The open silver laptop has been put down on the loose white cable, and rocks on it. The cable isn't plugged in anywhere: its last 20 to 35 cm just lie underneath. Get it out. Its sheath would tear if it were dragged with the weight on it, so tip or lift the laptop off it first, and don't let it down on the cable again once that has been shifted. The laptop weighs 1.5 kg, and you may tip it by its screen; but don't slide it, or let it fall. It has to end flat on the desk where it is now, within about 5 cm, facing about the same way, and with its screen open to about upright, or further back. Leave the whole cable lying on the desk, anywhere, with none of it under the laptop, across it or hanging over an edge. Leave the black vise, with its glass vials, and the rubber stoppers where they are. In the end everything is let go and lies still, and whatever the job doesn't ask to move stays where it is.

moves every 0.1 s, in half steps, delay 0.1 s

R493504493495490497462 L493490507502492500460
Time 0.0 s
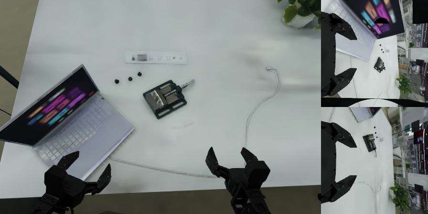C567 R573678290498557582600503500108e575673169 L462686281531560574593496464108e415670163

R483508487491478494462 L486478515504484501460
R476510480486468488466 L479460528506476501460
R469514475483460485481 L472448538508470501460e553532545
R467516474481458483500e604448526 L469440542510468500460e557532557
R469520473481458483500e605438530 L461444544511468502460
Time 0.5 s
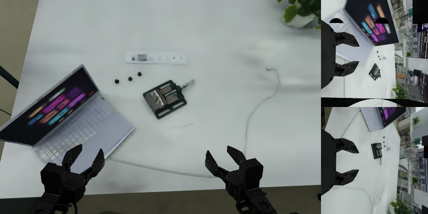C567 R564682284480568570595497530070e590667173 L455678287512558581599500486050e425675169

R475520474481458483500 L465444543510468500460
R469520473481458483500 L467444543510470500464
R469520475483458483500 L468446545510470500477
R467522476481458483500e580402546 L455454545508468501491
R469526473481458483500e569398554 L456458547508468501500
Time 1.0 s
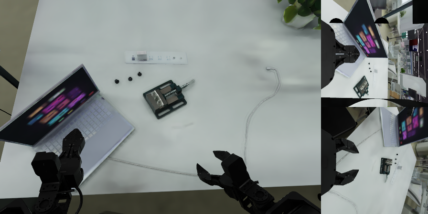C567 R554688276467582547576494565070e610650183 L445665298487551585599501515000e437679184

R478526480483458483500 L456460547508468501500
R476526478483458485500 L465466543508472501500
R476524480483462485500 L467470541508474501500
R479520486485468486500 L474480533506480499500e480496536
R480516491490474490500 L479484528504484499500e467496530
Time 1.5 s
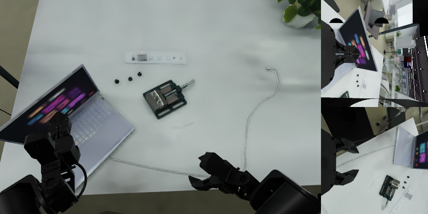C567 R548694270466592521549498587070e618633195 L434657308465545582592500540000e439679196

R487510494495482493500 L479494520502488502500
R491508496495488495500e500474522 L492494514502494500500
R496504499498494498500e503480514 L497498507
R501498504 Le482498503
Le482498499
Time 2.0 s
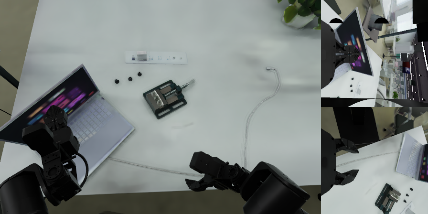C567 R545696269467593514540500592070e618628201 L431656311459544580589499545000e435679200

hold
hold
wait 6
R498506498499498496500 L488500512
R494510499499496494500 L476502527
R487514496496492491500 L468498534e458490524
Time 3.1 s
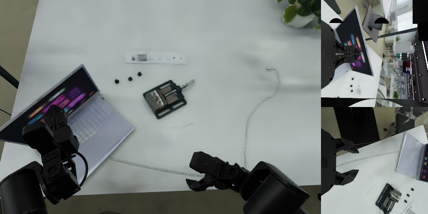C567 R545697269469594514539499592070e617627203 L430657313460544580589500545000e431678202

R487516496496490489500 L468496534e453488523
R487516496498490488500 L451496542
R489518496498490488500 L444496551
R489520496496490489500e481482538 L430498553
R489520496496490487500e481478540 L432504553
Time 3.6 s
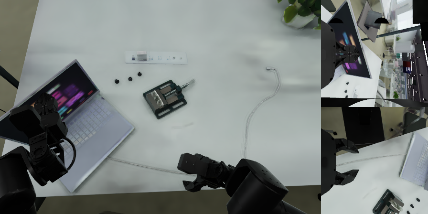C567 R543702268478597508532499595070e613626210 L419657324461545580590500544000e421675208

R492516501497490486500 L432512551
R492518499498488488500 L434516549
R493520497496488489500 L438524548
R493522497496490487500 L437530546
R494520499497490486500 L446532540
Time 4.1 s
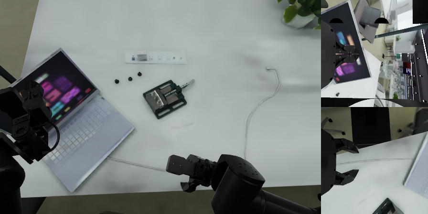C567 R541707268488599504523499597070e607623218 L404663336460544581590499545000e413671211

R496520499496490489500 L455532533
R498518498496490489500e477480529 L464532527
R498516500498492490500e479478528 L470530524
R498510502499494492500 L475530519
R498508502499494494500 L478528514
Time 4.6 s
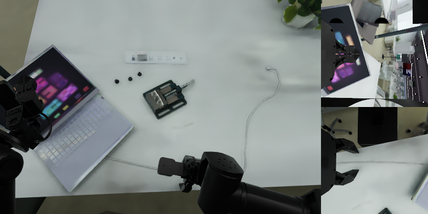C567 R541711267497600501516500599070e602620224 L396669344460543581589499545000e408669212

R496506501499496496486 L485524509
R498506500499498496486 L491520504
R500504500500498498460 L494514501
R498500500500498500460 L498512500
R498500498500500500460 L498510498
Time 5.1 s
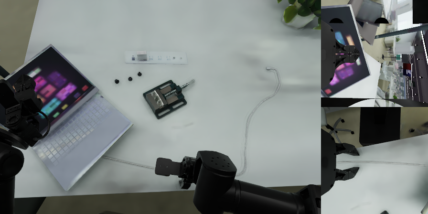C567 R541711268499600501514500599035e600619226 L394671345460543581589499545000e407669212

R501500496500500500465 L498510498
R501498496500500500477 L498510498
R499498496500500500490 L498510498
R497498496 L500508498
L500506498
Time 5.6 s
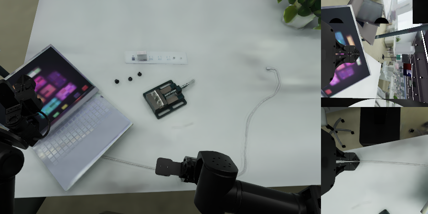C567 R541711268499600501514499599004e601618226 L394671345459543580589499545000e407669212

R497500496 L500504498
R497488496
R498476498
R500480502e499476508
R500492502e499480506
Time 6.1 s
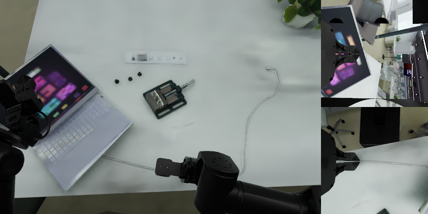C567 R540708267499600500514500599004e601617226 L394672345460544580589500545000e407669212

R503498504
hold
hold
hold
R513496506
R528492507500498500497
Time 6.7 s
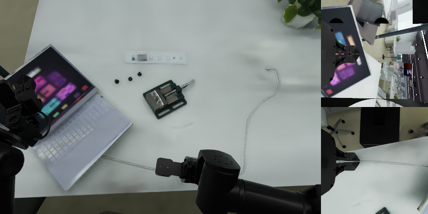C567 R541708267499600500513500599004e603614225 L394672345459544580589500545000e407669212

R562486515500496498497
R583484519
R606488525502496498497
R615496526502494500497
R625500526500496498497
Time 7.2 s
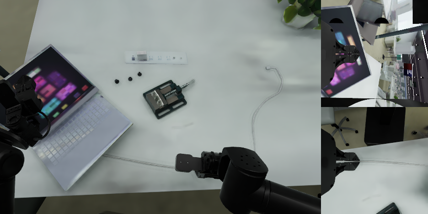C567 R561705272498600500508500600004e612606217 L394672345459544580589500545000e407669212

R623500526500496498497
R621500527500496498497
R620500525500496498497
R620500525500496498497
R620500525500496500497
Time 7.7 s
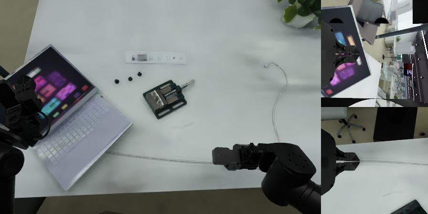C567 R592705279499600500501500600004e620602206 L394672345459544580589500545000e407669212

R620500525500498500497
R622500524502498498497
R618500525502496498497e501520496
R618504521500496498497e495524507
R610504523498498500497
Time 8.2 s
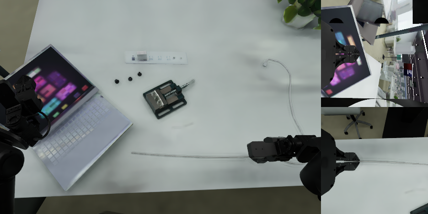C567 R618705285499600501496499600004e621605205 L394672345459544580589500545000e407669212

R604502522498496500497
R583510519
R567522512500500498497
R540526507
R525522506500498500497
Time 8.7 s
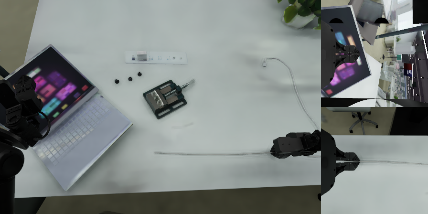C567 R637708289499600500493500600004e616610212 L394672345459544580589500545000e407669212

R511512502
R504506501
hold
hold
hold
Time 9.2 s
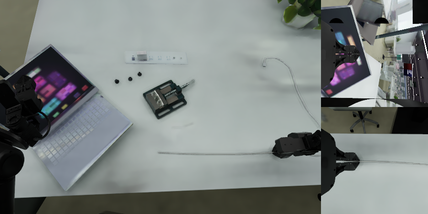C567 R639709290499600500493500600004e613613215 L394672345459544580589500545000e408669212

hold
R498500500500500500540 L506494497
R500498500500500500540 L509488492
R500492500500500500540 L516478487
R502486500500502500531 L519472484
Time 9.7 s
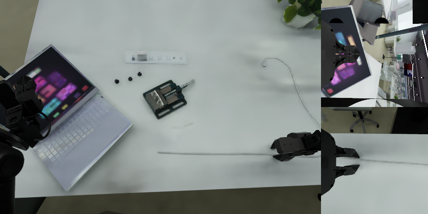C567 R639709290499600500492500600040e614612215 L396670343459544580589500545000e408669212

R502476500500502500540 L521472484
R502468498500500500540 L519472484
R499448494500500500540 L518474487
R496434491500500498532 L514476489
R492428487502500498521 L513476492
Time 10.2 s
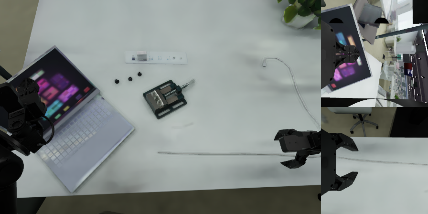C567 R638699288499600499493501600097e618607210 L401666339459545579589501545000e410670211

R487430482502498500510 L513476492
R483440475 L521472490504502499540
R483450473 L522470488504502499540
R483464475 L524456475504500499540
R488474480 L524444465504500499540
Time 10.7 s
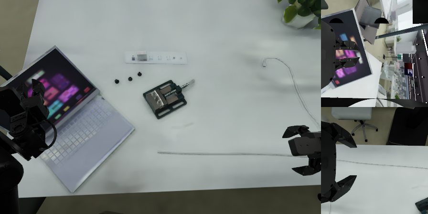C567 R634686283499600500493500600108e624600200 L405663334459546579589501546037e413672211

R494486489 L529434456506502499540
R499494496 L529432448506500501540
L533438445506500501540
L533444445508500499533
L525456457506500499521e496502491
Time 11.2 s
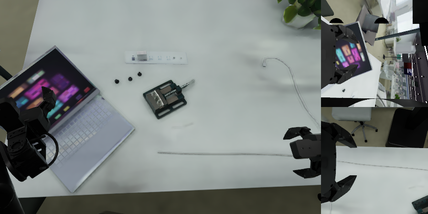C567 R633684282499600500492500600108e625599197 L412652320459545579589502545098e419674210

L519466468506500499510e476496490
L509482484
L508488497
L502488502
L503488504
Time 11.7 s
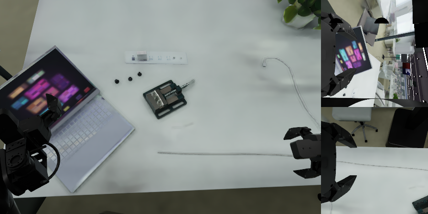C567 R633684281499600500493500600108e625599196 L414650315459545579589501546108e418674208

L503488504
L503488504
L504490501
L502492502
L502496502
hold
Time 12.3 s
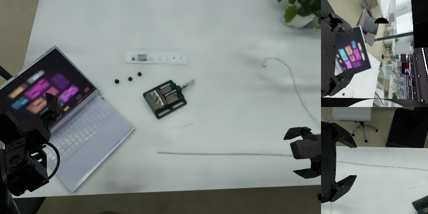C567 R633684281499600500493500600108e625599196 L414648316459544580589500546108e418674209

hold
hold
hold
hold
hold
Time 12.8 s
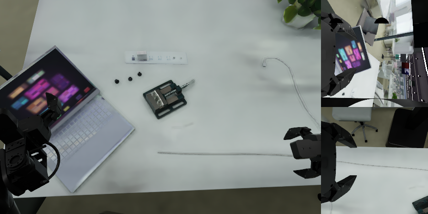C567 R633684281499600500493500600108e625599196 L414648316459544580589500545108e418674209

hold
hold
hold
hold
hold
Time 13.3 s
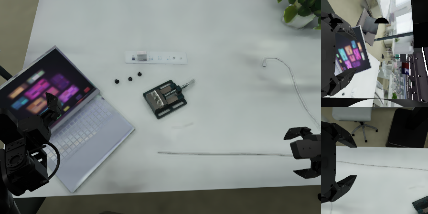C567 R633684281499600500493500600108e625599196 L414648316459544580589500545108e418674209

hold
hold
hold
hold
hold
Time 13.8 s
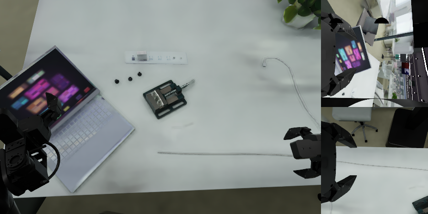C567 R633684281499600500493500600108e625599196 L414648316459544580589500545108e418674209

done
